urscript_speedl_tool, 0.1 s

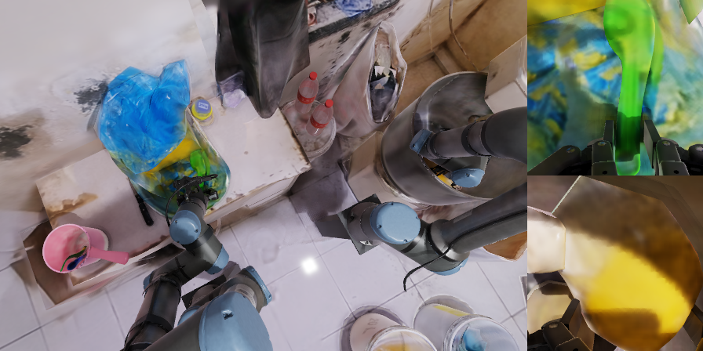R 686 1104 211, 2 97 -23, -94 -6 -33, 84. L -223 973 135, -9 89 44, 98 0 20, 28. Camera 1224, 0 98 19, 100 0 0

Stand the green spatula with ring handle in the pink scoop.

speedl(in_tool([-0.007, -0.045, 0.138, -0.53, -0.33, 0.13]), a=5) # right
rq_move(127) # right
speedl(in_tool([0.018, -0.007, -0.142, 0.00, 0.00, 0.00]), a=5) # left
rq_move(255) # left
